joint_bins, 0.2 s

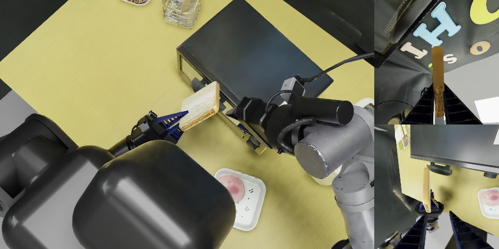R joints -66 -44 28 -112 -91 88 -22, 331 16 340, 4 59 -80, 8 -80 -59, 41. L joints 14 32 -45 -97 32 -63 -21, 290 118 248, 87 -28 41, -4 78 63, 15. Camera 75 -67 1178, 21 18 -96, 65 -76 0

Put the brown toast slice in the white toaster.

124 131 129 132 127 129 131 99 124 127 127 131 127 127 125 0
